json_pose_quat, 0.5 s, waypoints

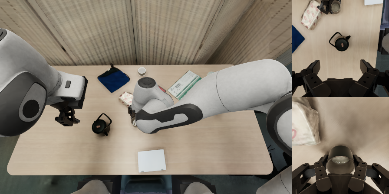R 366 61 28, -22 18 -96, -65 -76 1, 53. L 335 255 309, 1 0 -100, -100 -2 -1, 85. Camera 169 -3 781, 42 2 -91, 2 -100 -1
{"right": {"position": [0.366, 0.061, 0.028], "rotation": [0.046, -0.928, 0.344, 0.134], "gripper": 0.053}, "left": {"position": [0.335, 0.255, 0.309], "rotation": [0.003, -0.713, 0.701, -0.003], "gripper": 0.085}}

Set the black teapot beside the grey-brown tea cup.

{"right": {"position": [0.366, 0.061, 0.048], "rotation": [0.047, -0.928, 0.345, 0.131], "gripper": 0.085}, "left": {"position": [0.340, 0.250, 0.274], "rotation": [0.011, -0.663, 0.748, -0.019], "gripper": 0.030}}
